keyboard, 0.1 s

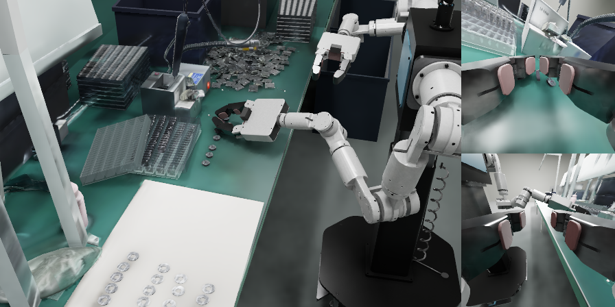R 359 1033 1943, -35 14 -92, -93 0 36, 69. L -52 1127 1803, -78 31 54, 40 -42 82, 18. Base. Camera 1165, 0 58 81, 100 0 0

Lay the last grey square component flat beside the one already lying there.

R> x1 L> x1
